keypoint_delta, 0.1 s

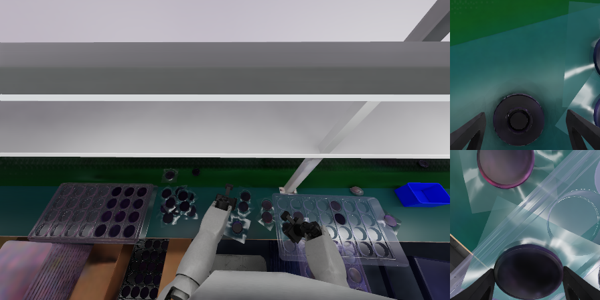R 342 958 131, -20 96 20, 72 1 69, 63. L 7 974 291, 12 90 41, 96 -1 -28, 75. Base. Camera 1012, 0 83 56, 100 1 0

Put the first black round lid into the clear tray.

R500500500509500509491500491 L498500500503501500495500502 B500500500
